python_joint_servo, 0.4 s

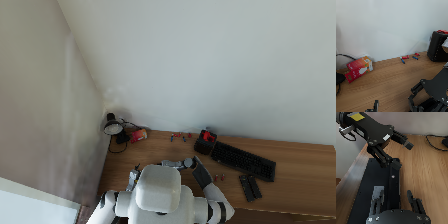R joints 6 27 -37 -97 -1 8 63, 260 65 45, -14 85 -51, 99 17 0, 53. L joints 61 27 11 -130 -6 -3 7, 260 146 102, 88 -29 -37, -31 -95 0, 70. Camera -89 -8 1362, 54 2 -84, 9 -100 3
right.servo_j([0.112, 0.478, -0.649, -1.688, -0.011, 0.144, 1.108])
right.gripper.move(0.053)
left.servo_j([1.071, 0.468, 0.195, -2.272, -0.099, -0.061, 0.129])
left.gripper.move(0.070)

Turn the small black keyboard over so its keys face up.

right.servo_j([0.142, 0.505, -0.706, -1.665, 0.031, 0.124, 1.060])
right.gripper.move(0.052)
